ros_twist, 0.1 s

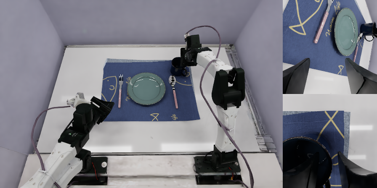R 560 -222 63, 62 0 -78, 1 -100 1, 38. L 244 206 114, 85 -20 -49, 30 -59 75, 66. Camera -110 45 858, 50 0 -87, -1 -100 0

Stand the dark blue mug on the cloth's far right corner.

right_twist: {linear: {x: -0.002, y: 0.001, z: 0.131}, angular: {x: 0.00, y: 0.00, z: 0.00}}
right_gripper: {position: 0.038}
left_twist: {linear: {x: 0.000, y: 0.000, z: 0.000}, angular: {x: 0.00, y: 0.00, z: 0.00}}
left_gripper: {position: 0.066}
